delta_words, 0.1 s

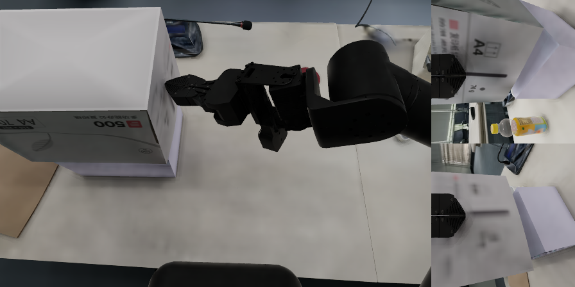R -100 493 293, -77 47 42, -52 -9 -85, 0. L -460 501 291, 64 43 64, -74 10 67, 0. Camera 848, -3 94 34, 100 3 0

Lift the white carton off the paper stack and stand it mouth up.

R left 11 up 22 near 7 tipnear 5 cw 1 tipleft 7 L right 20 up 24 away 1 tipnear 4 ccw 1 tipright 6
